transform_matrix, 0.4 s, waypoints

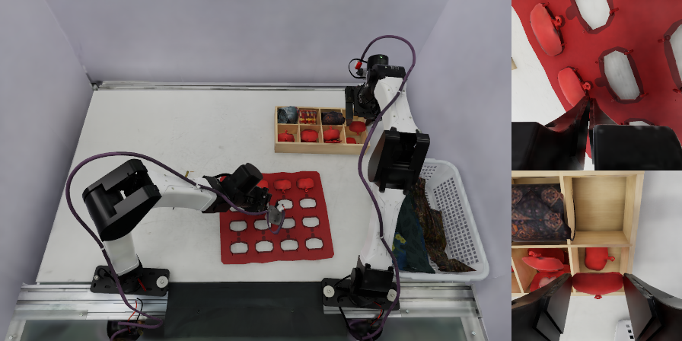R 510 -327 101, 35 1 -94, 3 -100 1, 52. L 273 -14 25, 37 -52 -77, -77 30 -57, 0. Camera -184 -25 944, 51 1 -86, 5 -100 1
right matrix: 0.935 0.031 0.352 0.510 0.030 -1.000 0.006 -0.327 0.352 0.005 -0.936 0.101; gripper: 0.052
left matrix: -0.525 -0.768 0.367 0.273 -0.801 0.300 -0.518 -0.014 0.288 -0.566 -0.773 0.025; gripper: 0.000

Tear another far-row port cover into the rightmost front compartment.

right matrix: 0.941 0.044 0.336 0.515 0.041 -0.999 0.018 -0.332 0.337 -0.003 -0.942 0.091; gripper: 0.065
left matrix: -0.525 -0.769 0.364 0.256 -0.810 0.320 -0.491 0.008 0.262 -0.553 -0.791 -0.005
